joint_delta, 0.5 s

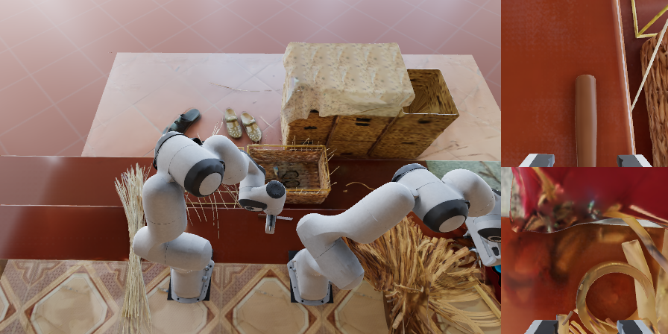R joints -55 46 -31 -95 28 126 33, 87 -902 224, -1 11 -99, -100 -6 0, 38. L joints -12 22 -36 -151 49 163 -133, 212 -87 183, 0 0 -100, 99 -11 0, 39. Camera -181 -9 1385, 47 1 -88, 1 -100 -1

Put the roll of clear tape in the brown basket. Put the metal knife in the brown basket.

R498531511502519511524501 L452536557522564514448501
